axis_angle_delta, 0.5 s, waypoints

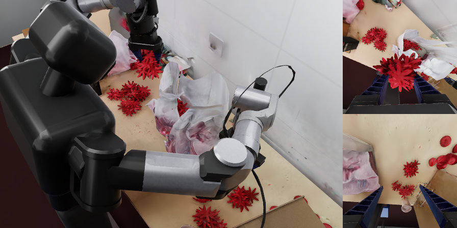R 448 -259 180, 1 1 -100, 14 -99 -1, 103. L 398 184 344, 14 -4 -99, 57 -82 11, 61. Camera -114 -619 1141, 40 52 -75, 80 -61 0

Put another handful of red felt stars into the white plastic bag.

right position: 0.5 -1.2 -6.2; rotation: -0.01 0.20 -0.98 3.6; gripper: 10.3
left position: 4.6 -12.8 1.2; rotation: -0.10 -0.13 0.99 26.8; gripper: 2.1
